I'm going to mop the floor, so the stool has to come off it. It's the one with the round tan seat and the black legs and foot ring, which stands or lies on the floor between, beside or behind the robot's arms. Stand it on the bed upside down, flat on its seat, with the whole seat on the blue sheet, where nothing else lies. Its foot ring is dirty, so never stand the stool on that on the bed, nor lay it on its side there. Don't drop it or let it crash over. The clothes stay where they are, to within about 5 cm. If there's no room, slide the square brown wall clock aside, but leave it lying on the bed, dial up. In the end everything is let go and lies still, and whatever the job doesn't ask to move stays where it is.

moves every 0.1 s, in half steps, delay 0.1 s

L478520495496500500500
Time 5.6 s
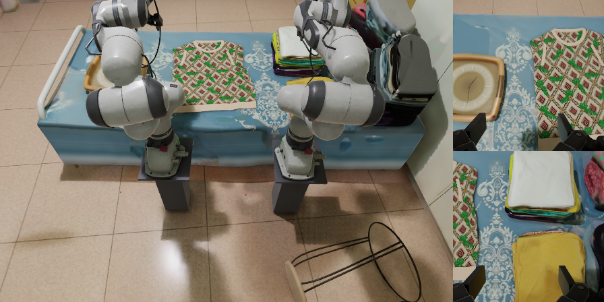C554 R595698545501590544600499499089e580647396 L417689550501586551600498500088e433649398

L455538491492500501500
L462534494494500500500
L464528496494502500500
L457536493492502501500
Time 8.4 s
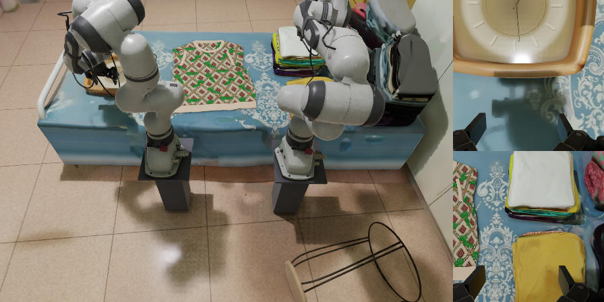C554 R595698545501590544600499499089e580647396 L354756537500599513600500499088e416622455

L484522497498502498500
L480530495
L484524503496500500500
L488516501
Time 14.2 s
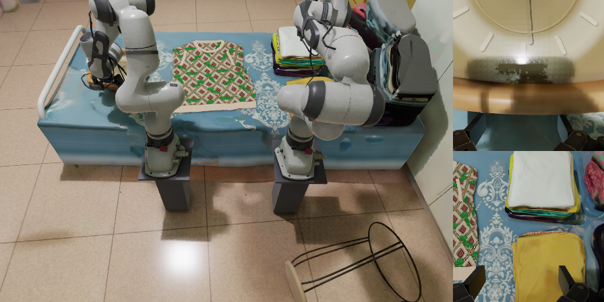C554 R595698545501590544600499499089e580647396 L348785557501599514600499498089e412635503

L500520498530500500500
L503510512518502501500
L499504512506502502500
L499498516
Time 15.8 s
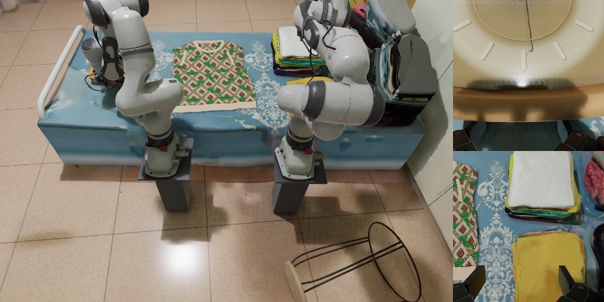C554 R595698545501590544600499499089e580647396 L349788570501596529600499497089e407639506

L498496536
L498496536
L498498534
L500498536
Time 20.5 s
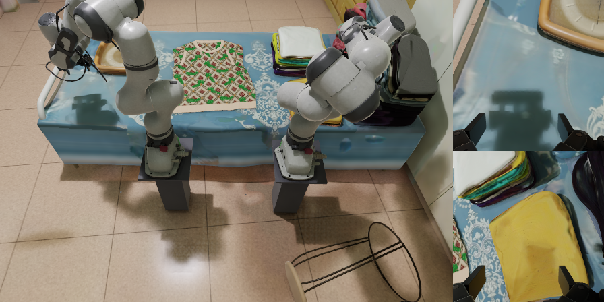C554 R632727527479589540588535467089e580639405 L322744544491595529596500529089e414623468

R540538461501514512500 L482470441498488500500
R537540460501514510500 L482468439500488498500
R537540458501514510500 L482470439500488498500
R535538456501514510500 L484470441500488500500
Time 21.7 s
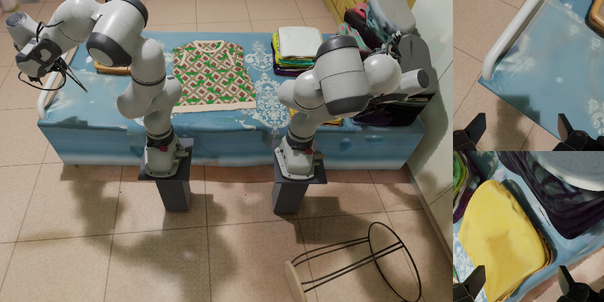C554 R652750498477583550562552442089e579636409 L311724506484595525583499556089e426623442

R518534443502516504500 L498468438498486500500
R514534441500516504500 L502468440500486500500
R512536439500518504500 L502468440500486500500
R512534439502518504500 L504468440500486500500
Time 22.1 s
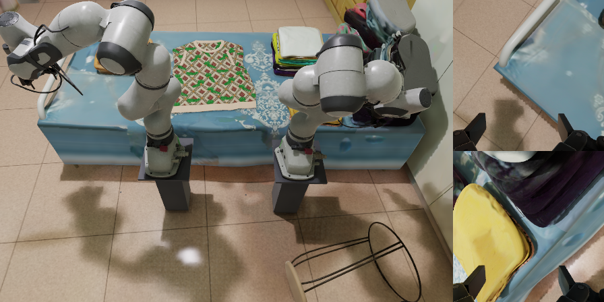C554 R656757486481582554553555435088e578635410 L310717493481595524577499564089e432624437

R508532439502518502500 L506468439498486498500
R506532439500518502500 L508468441498486498500
R504532440500518502500 L506468443498488500500
R500532438502518502500 L509470447500488500500
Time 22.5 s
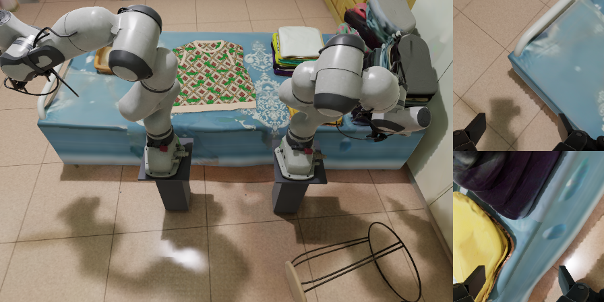C554 R657764474487581557541557429088e577635410 L311710480479596521570499571089e439626433

R500532436500520500500 L511474451500488500500
R498530436500518500500 L509476455500490500500
R494530440500518500500 L508478461500490500500
R492530438500520500500 L508482465500492500500
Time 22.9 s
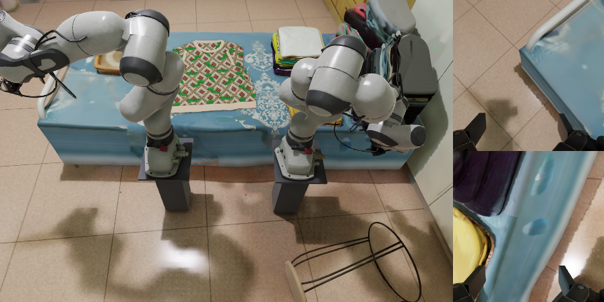C554 R657770461495580559530558424088e575636410 L312704470477595520564499577089e445628430

R492530436498520500500 L508484469498492500500
R486528439498520500500 L507492484
R486528439498520498500 L504498496
R484528439498520498500
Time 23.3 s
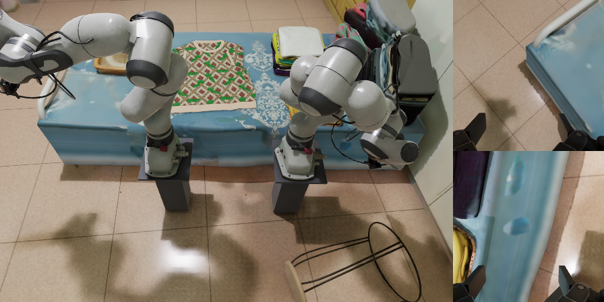C554 R656775449503581559519557420088e572636409 L314701465476595519561500579089e448629430

R480528439498520498500
R480528441498520498500
R478526439498520498500
R476526441496520498500
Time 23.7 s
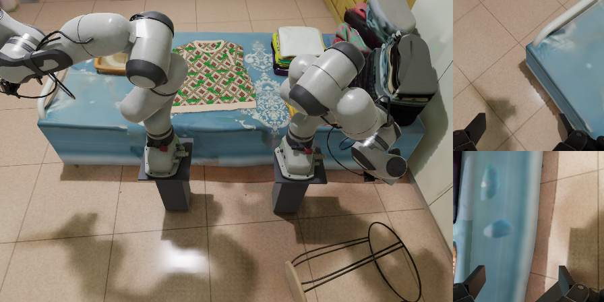C554 R652782434514581556505556417088e568637409 L314701465477595518561500579089e448629430

R476524439496522498500
R474524444496522498500
R470524444496522498500
R470524444496522498500
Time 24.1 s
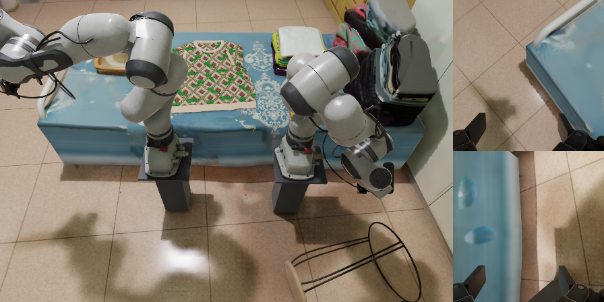C554 R647787422524583551492554416088e563639408 L314701465477595518561500579089e448629430

R468524446496522498500
R468524446496522498500
R468522446494522496500
R466522446494520496500
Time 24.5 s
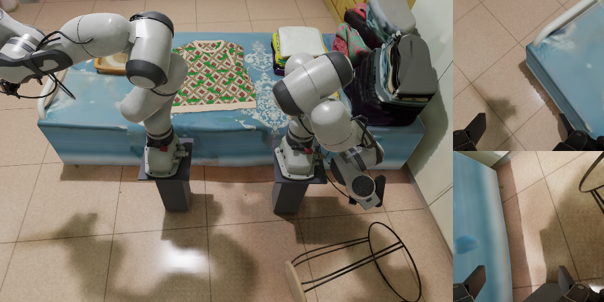C554 R640792410532584543478551417088e559641408 L314701465477595518561500579089e448629430

R463522448494522498500
R463522448494524498500
R467520448492522499500
R465520450494522498500
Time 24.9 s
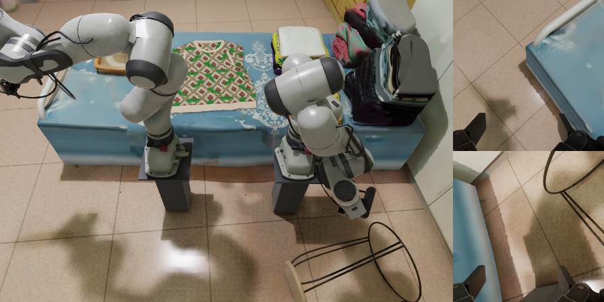C554 R633796398539586532464547419088e553643408 L314701465477595518561500579089e448629429

R461522448494522498500
R461522448494522498500
R459522451492522499500
R459520451492522501500
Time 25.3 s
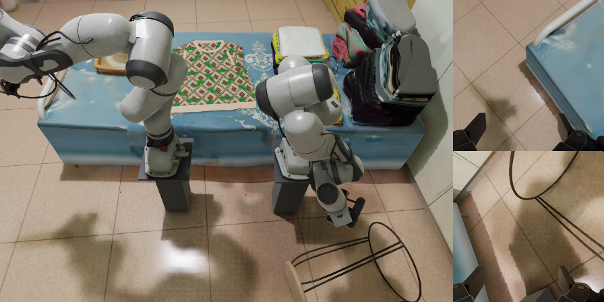C554 R624800387544587521451543424088e548646408 L314701465476595518561500579089e448629429

R459520453492520501500
R459520453492520501500
R457522453492522501500
R457522455492520503500
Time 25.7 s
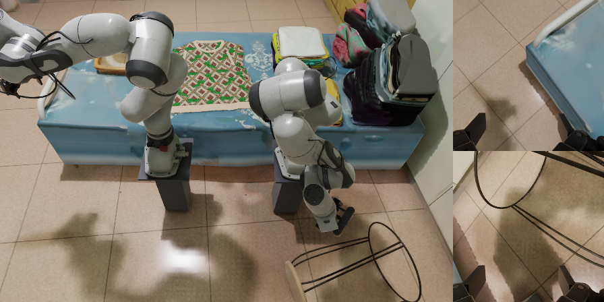C554 R615804377546589509439538431088e543650407 L314701465476595518561500579089e448629429

R455522455492520503500
R453522453492520503500
R455522457492520503500
R453522457492520503500
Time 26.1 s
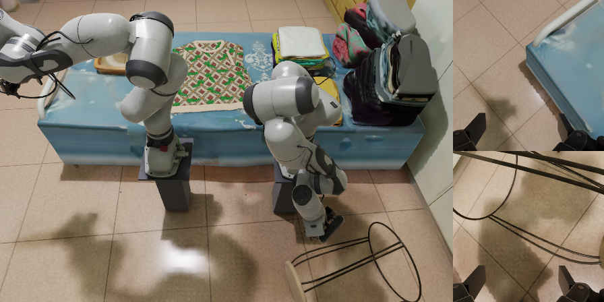C554 R605809367544590497428533439088e539654406 L314701465476595518561500579089e448629429

R451522455490522503500
R451522457492520503500
R451524459492520505500
R449524457492520506500
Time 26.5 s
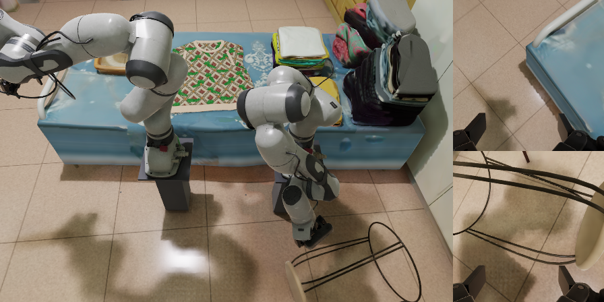C554 R594813358540590485418528449088e534659405 L314701465476595518561500579089e448629429

R453522459490520507500
R451524461490520505500
R447522461492520505500
R450522465492518505500
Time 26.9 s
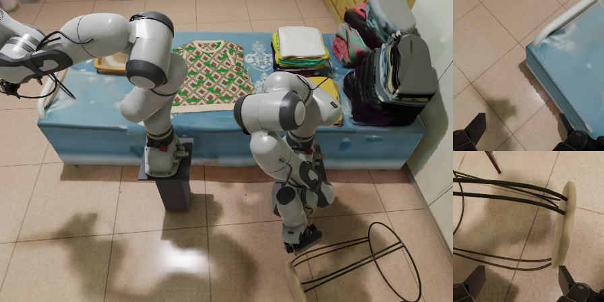C554 R583817349533591473410521461088e532664404 L314701465476595518561500579089e448629429

R471512478496512504500
R479510485496510504500
R475510484496510504500
R473512482496510504500
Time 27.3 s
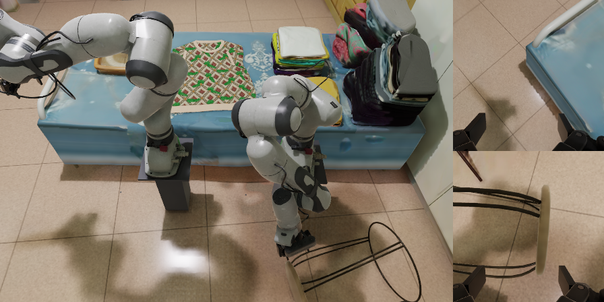C554 R577820345528590468407517468088e530668403 L314701465476595518561500579089e448629429

R479512487496506502500
R485506489498506502500
R488506493498504502500
R488508493498504502500e490514503
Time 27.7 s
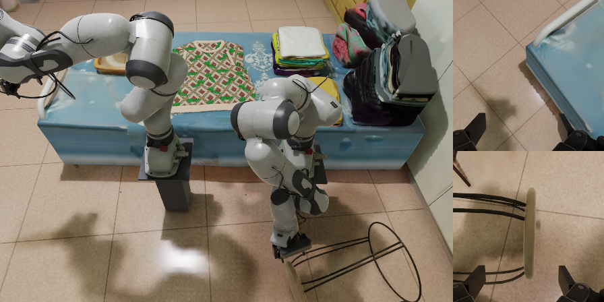C554 R572821342524590464405515473088e529670402 L314701465476595518561500579089e448629429

R488508493498504502500e488518503
R489506491498506500500
R490502493
R496502496
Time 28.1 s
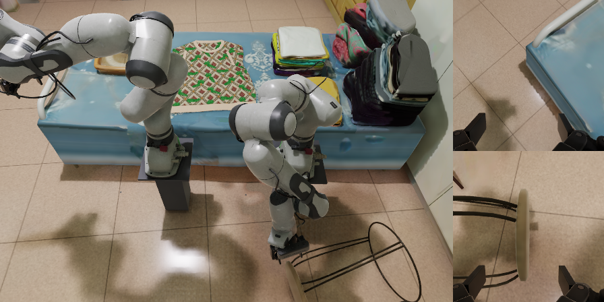C554 R569822340522590462404513476088e528673402 L314701465476595518561500579089e448629429

hold
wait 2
R511528489
R521554481498500502500
R517548483
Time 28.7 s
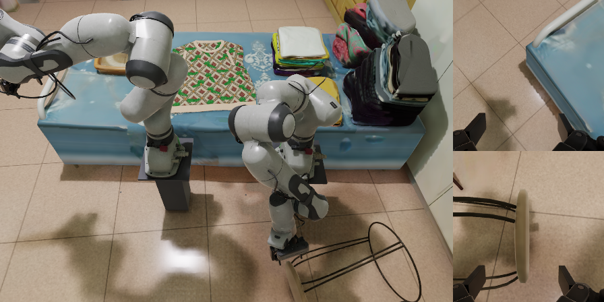C554 R570825339522590462404513476088e528675401 L314701465476595518561500579089e448629429

R517546485
R517546481
R519556479
R519562477
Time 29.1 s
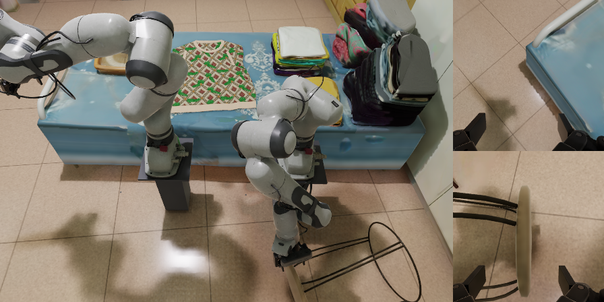C554 R574836336521590461404513476088e530687395 L314701465476595518561500579089e448629429

R511550477e509556483
R505542480e503548492
R505536484
R507528486
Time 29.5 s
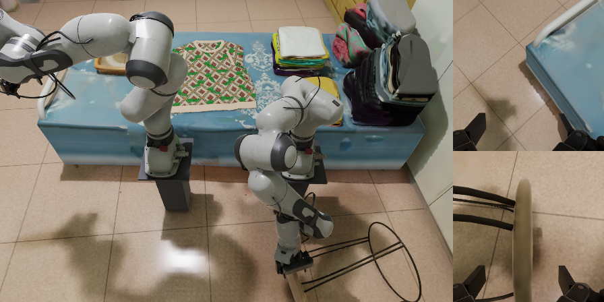C554 R576846332521590461404512476088e532698391 L314701465476595518561500579089e448629429

R505526488
R505524490
R502512494
R502510496
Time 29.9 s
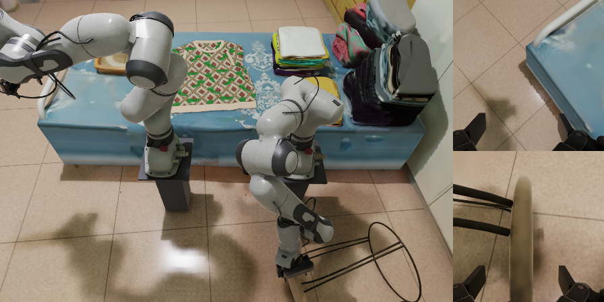C554 R578851329521590461404512476088e533703390 L314701465476595518561500579089e448629429

R502510496
R504516494
R503516492e500520500
R501514492e500520502
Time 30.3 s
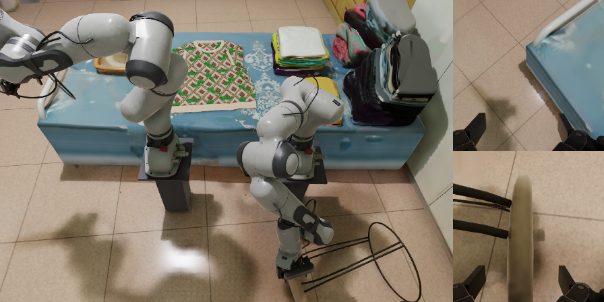C554 R578852329521590461404512476088e534705390 L314701465476595518561500579089e448629429

R500508496
R500502498500502500460
R500500502500500500460
R500500500500500500460
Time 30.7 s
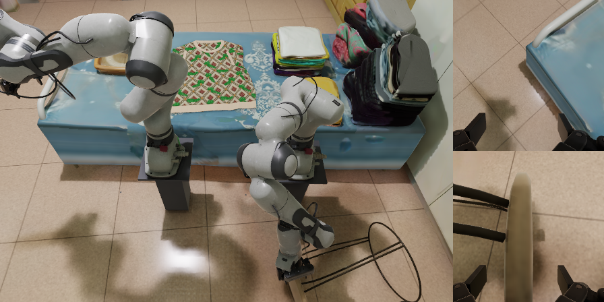C554 R578854328521590461403512477081e534707390 L314701465476595518561500579089e448629429

R500500500500500500460
R500500500500500500460
R500500500500500500460
R500500500500500500460
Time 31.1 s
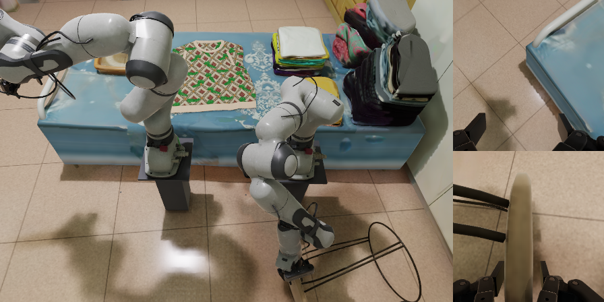C554 R578854328520590461404512477042e534707390 L314701465476595518561500579089e448629429

R500500500500500500463
R500500500500500500472
R502500502500500500475
R502500502500500500475
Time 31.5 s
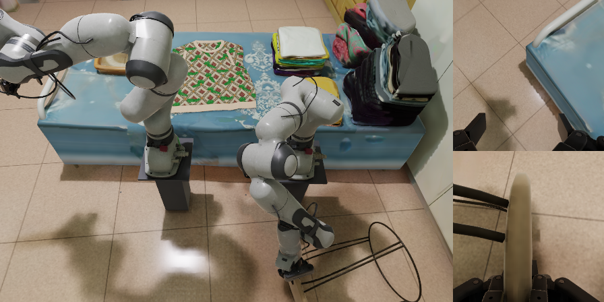C554 R578854328520590461403512477026e534707390 L314701465476595518561500579089e448629429

R502500502500500500475
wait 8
R502480500
R502462500
R504436502502500498490
R502418500502500496490
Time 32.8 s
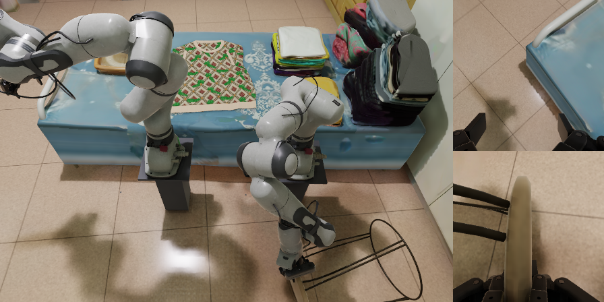C554 R580851330521590463404513476025e534704390 L314701465477595518561500579089e448629429

R518438523511498489490
R533464542519496485490
R532484538517496487490
R530478530515496489490
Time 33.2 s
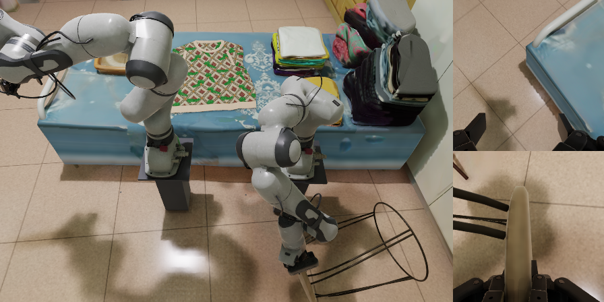C554 R585843337530592473406523476025e534691391 L314701465477595518561500579089e448629429

R532472534517496489490
R537470542521494485490
R538464538517494487490
R538460530517494487490
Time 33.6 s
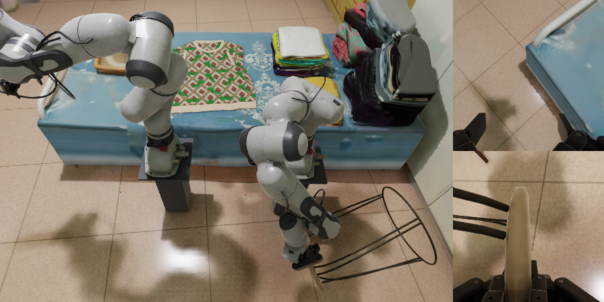C554 R593840347539591487410536477025e537683391 L314701465477595518561500579089e448629429

R540454531517494487490
R552438535519490483490
R561428538519488481490
R563418540519486481490
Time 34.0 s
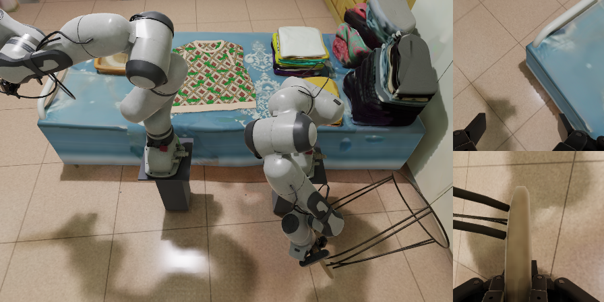C554 R602833354548588500415547477025e541675391 L314701465477595518561500579089e448629429

R560416536517486483490
R560416536517484483490
R560416534515484483490
R556414534515482483490
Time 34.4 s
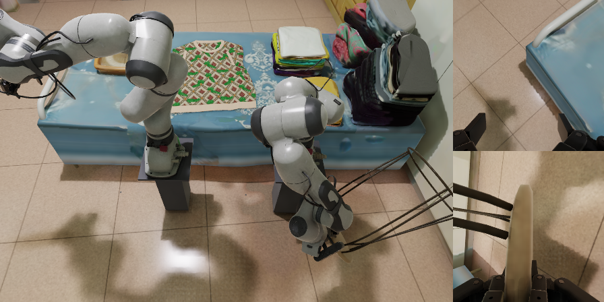C554 R617816366559578520426562475025e546662395 L314701465477595518561500579089e448629429

R556412536515482485490
R555412541515480485490
R553412541513482485490
R551412543513480485490
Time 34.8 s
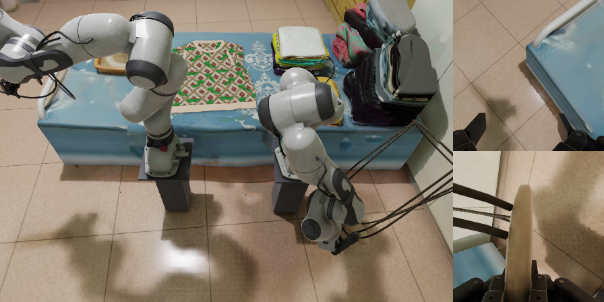C554 R630800375562569536437572472025e551653399 L314701465477595518561500579089e448629429

R549410545513480485490
R547410545513480487490
R547412549515480487490
R545412551515480487490
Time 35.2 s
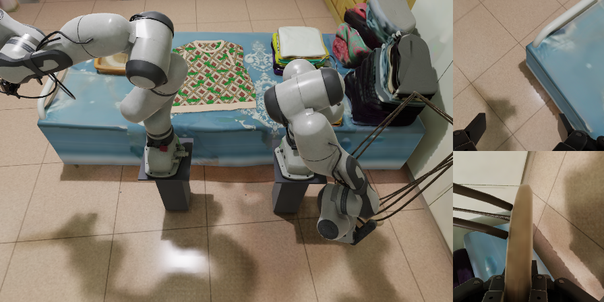C554 R640784387561560552448580470025e555646404 L314701465477595518561500579089e448629429

R543410551515478487490
R538410556513478487490
R534410562515476487490e506478524
R528414564515476489490e504482524
